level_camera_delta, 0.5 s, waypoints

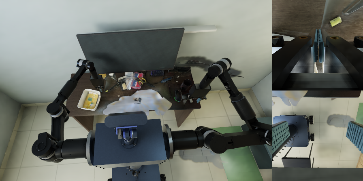R 359 947 450, -4 100 -1, 100 4 5, 84. L -339 1185 689, 0 100 -1, 100 0 3, 1. Camera 1247, -2 87 50, 100 2 0

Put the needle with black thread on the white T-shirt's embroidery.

R500500500500500500500 L682478452509510492501
